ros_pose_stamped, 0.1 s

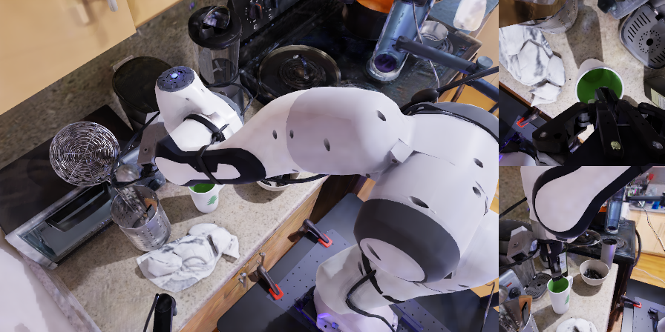R 472 55 194, 1 0 -100, 65 -76 0, 12. Camera 65 303 1013, 34 -37 -86, -73 -68 1
pose: {position: {x: 0.4715, y: 0.0545, z: 0.1939}, orientation: {x: 0.938, y: 0.348, z: 0.002, w: 0.002}}
gripper: {position: 0.0123}

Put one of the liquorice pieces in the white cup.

pose: {position: {x: 0.4734, y: 0.0558, z: 0.1710}, orientation: {x: 0.937, y: 0.350, z: 0.002, w: 0.001}}
gripper: {position: 0.0001}
